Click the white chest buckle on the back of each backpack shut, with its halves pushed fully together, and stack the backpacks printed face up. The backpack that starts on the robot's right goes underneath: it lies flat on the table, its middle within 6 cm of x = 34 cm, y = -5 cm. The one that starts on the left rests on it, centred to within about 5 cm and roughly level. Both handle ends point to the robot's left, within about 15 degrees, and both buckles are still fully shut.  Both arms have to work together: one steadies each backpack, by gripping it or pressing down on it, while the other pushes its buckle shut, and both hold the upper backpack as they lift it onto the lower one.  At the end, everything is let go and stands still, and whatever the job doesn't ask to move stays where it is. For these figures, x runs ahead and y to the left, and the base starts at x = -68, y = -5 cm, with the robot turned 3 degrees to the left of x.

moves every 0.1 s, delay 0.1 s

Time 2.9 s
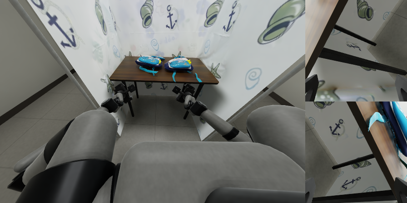C546 R552601380489531594544416532089e601584263 L448603380514543589546577456089e417576254

R465439502510482481500 L502454505507523521500
R466436506510484483500 L502456513507523521500
R467437507510485484500 L497453522509522522500
R467441506509486486500e505459524 L498460526508518518500
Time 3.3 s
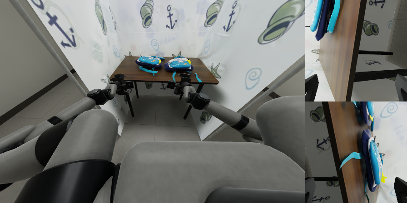C546 R538579381475524594514405528089e607569272 L450586382531540586508589456089e410562256

R470444505508487487500e503459522 L503468526506516514500
R478458504506490489500 L506478523504511509500
R487471505504494492500 L507482521503506506500
R493488502502496496500 L507490515502503502500
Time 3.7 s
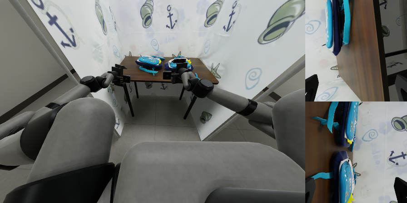C546 R528559382464519591496402519089e608557279 L450577392539541582483591462089e412558265

R496498501500498498500 L507494510
Re500492502 L503498505
Re500492502 L503498502
hold
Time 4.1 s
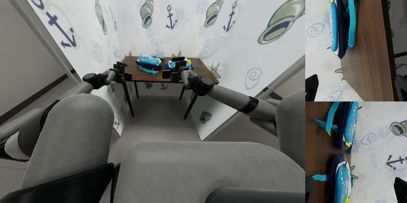C546 R526559382462521590493402519089e608555280 L452575395541540582483592464089e414559268

R501496501
hold
hold
hold
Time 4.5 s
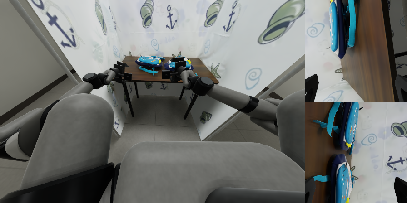C546 R526559382462520590493402519089e608554280 L452575395541540582482592464089e414559268

B505500498
B510501496
B515501495
B519501496
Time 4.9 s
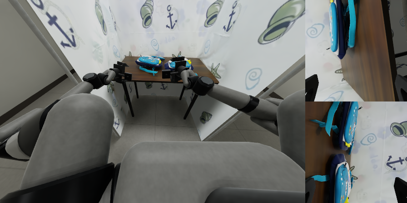C546 R526558383462520590493402519089e608554281 L452575396541540582482592464089e414559269

B520501495
B520501494
B520502494
B520502494
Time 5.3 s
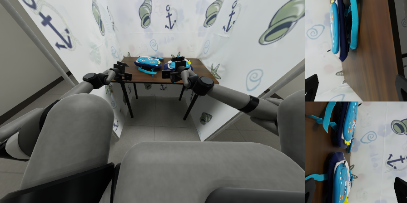C547 R530563385464520591493402519089e609558281 L456579399542540581481592465089e415563273

B520502494
B520502495
B520502495
B519502494
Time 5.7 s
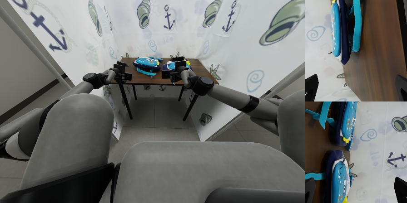C545 R534560387463520591493402519089e615555283 L460576400542540582481592464089e421560274

B519502494
B519502494
B520502494
B520502494
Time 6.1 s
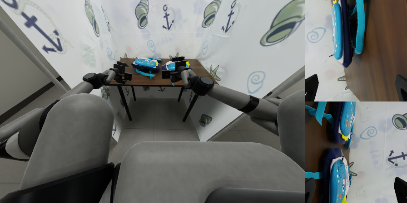C547 R528560383463520591493402519089e608556280 L454577397542540582481592464089e414561271

B520502495
B520502495
B520502494
B520502494
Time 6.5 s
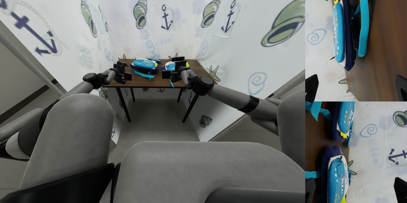C546 R527561383464520591493402519089e607556279 L453577397542540581481592465089e412561272

B520502494
B520502494
B520502495
B519501495
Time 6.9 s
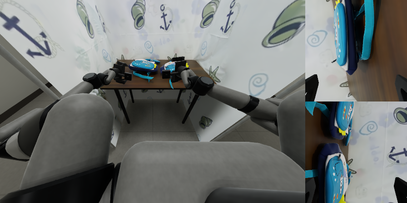C547 R527561385462520590493402519089e609556282 L453577398541540582482592464089e415561271

B519501494
B519501494
B520501494
B520501494
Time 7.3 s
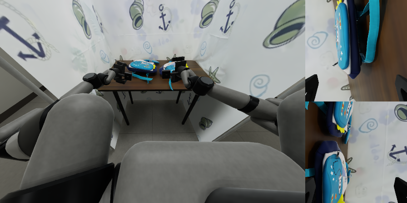C546 R526559385463520591493402519089e606555281 L452576398542540581481592464089e412560272

B520501494
B520501495
B520501495
B520501494
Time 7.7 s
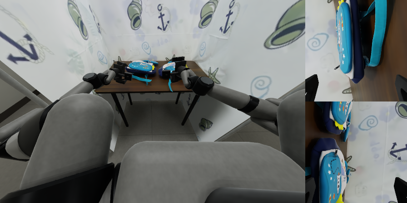C546 R529562384463520591493402519089e609557280 L455578397542540581481592464089e415562271

B520501494
B520500494
B520500494
B520500494
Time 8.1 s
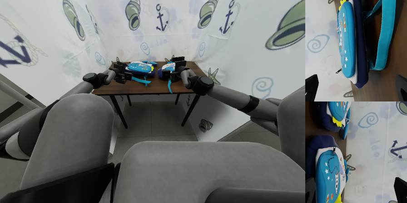C546 R525564385463520591493402519089e606559282 L451580398542540582481592464089e412564272

B520500495
B520500494
B520500494
B520500494
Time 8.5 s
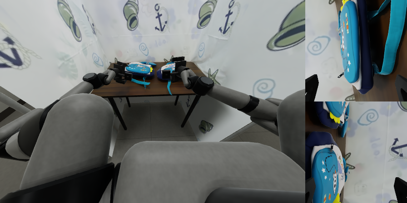C547 R534560383462520590493402519089e615555280 L460577396541540582482592464089e421561269

B520500494
B520500495
B520500495
B520500494
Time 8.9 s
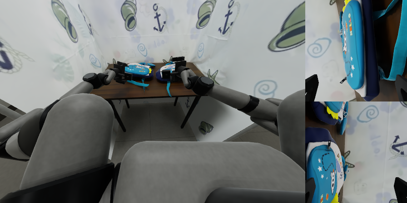C546 R529561384463520591493402519089e609556280 L455577398542540581481592464089e415561272

B519500494
B519500494
B519500494
B520500495
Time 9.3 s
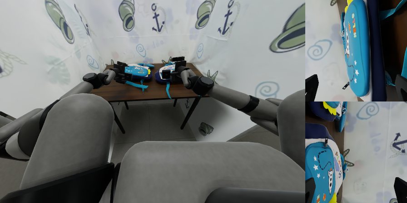C547 R529561383464520591493402519089e608556279 L455578397543540581481592465089e414561272

B520500495
B520500495
B520500494
B515500496
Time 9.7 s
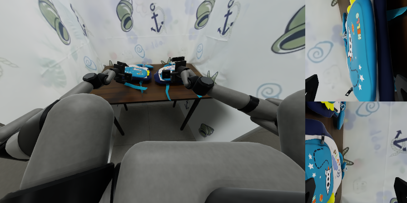C546 R528561384463520591493402519089e608556280 L454577397542540581481592464089e414561271

B510500498
B506499499
hold
hold
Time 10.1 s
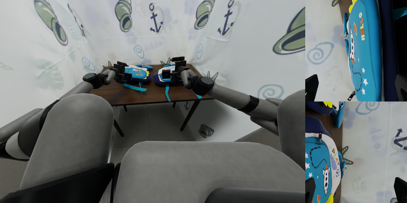C547 R530562381463520591493402519089e611558278 L456579394542540581481592464089e417563268

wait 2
L499505501
L499511503
L500521507
L502525509
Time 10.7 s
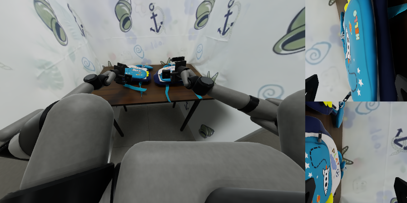C547 R530562381463520591493402519089e611558278 L456583395541541581480591464089e418564269

L503524513
L505520516
L509511521501499499500
L513504524
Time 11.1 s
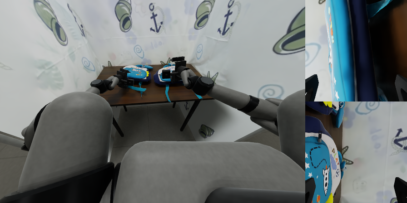C547 R530562381463520591493402519089e611558278 L456593400541542581480591463089e423569274

L515502524
L515501524
L513500520
L511499515
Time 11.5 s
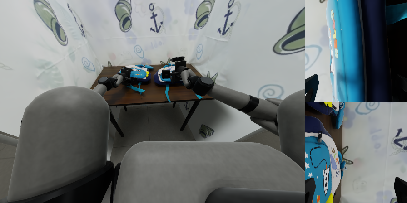C547 R530562381463520591493402519089e611558278 L460595410540541582481591464089e430571282

L507498508
L504497504
L502499502
hold
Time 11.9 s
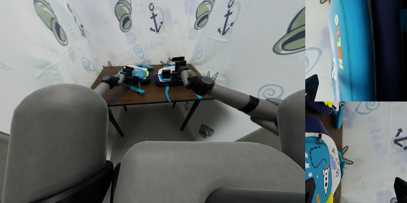C547 R530562381463520591493402519089e611558278 L462595413541541582481591464089e433570286

hold
hold
hold
L500499500500500500460
L500499500500500500460
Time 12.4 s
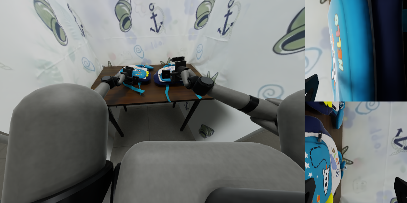C547 R530562381463520591493402519089e611558278 L462595413541541582481591464082e434570286

L500498500500500500460
L500497500500500500460
L499497500500500500460
L499497500500500500460
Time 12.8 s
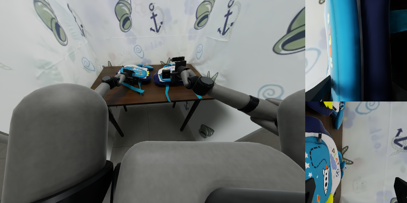C547 R530562381463520591493402519089e611558278 L463595413541541582481591463053e434570286

L499498500500500500460
L500492500502500499490
L500486500504500498490
L500474500508500496490
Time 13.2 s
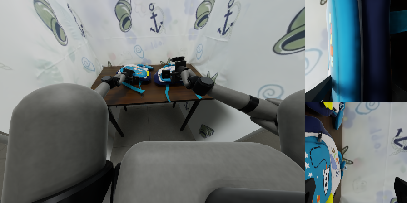C547 R530562381463520591493402519089e611558278 L463594413542540582481592465051e433570286

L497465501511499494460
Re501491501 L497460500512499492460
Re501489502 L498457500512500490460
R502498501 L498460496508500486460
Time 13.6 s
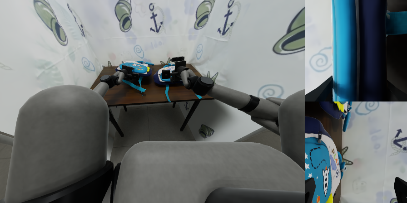C547 R530562381463520591493402519089e611557278 L464583412545526586489597476046e432571284

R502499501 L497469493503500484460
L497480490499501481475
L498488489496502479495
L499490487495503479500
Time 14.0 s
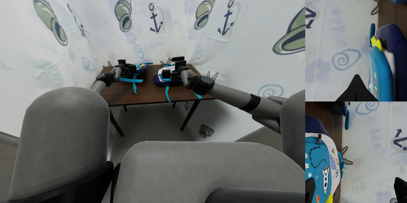C547 R530562381463520591492402519089e611556278 L465570410550511586509598482000e431572282

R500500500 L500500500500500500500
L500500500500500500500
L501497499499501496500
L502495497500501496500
